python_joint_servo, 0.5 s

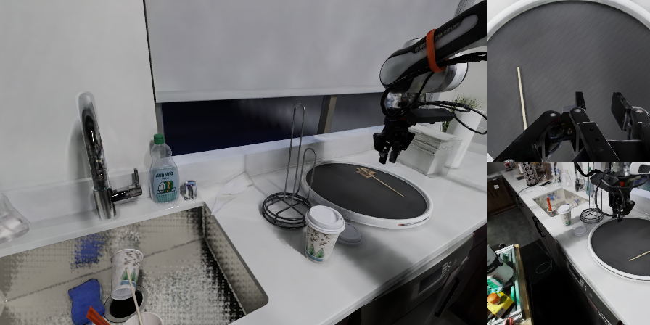R joints 14 19 -30 -105 9 120 -12, 606 -148 176, -3 -2 -100, 13 99 -2, 31. Camera 135 556 462, 84 -36 -41, -37 -93 4
arm.servo_j([0.240, 0.325, -0.517, -1.826, 0.154, 2.099, -0.211])
arm.gripper.move(0.031)

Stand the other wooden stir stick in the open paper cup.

arm.servo_j([-0.015, 0.406, -0.416, -1.977, 0.518, 2.590, -0.761])
arm.gripper.move(0.030)
